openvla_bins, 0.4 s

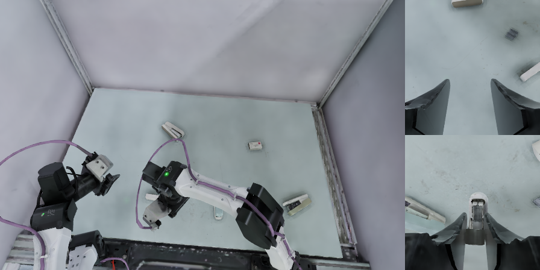R -75 223 868, -8 56 83, -77 -56 30, 21. L -297 116 800, 51 -42 75, 73 68 -12, 49. Camera 938, 2 -54 -84

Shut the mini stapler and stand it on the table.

107 134 133 128 102 76 31 113 123 124 122 123 104 146
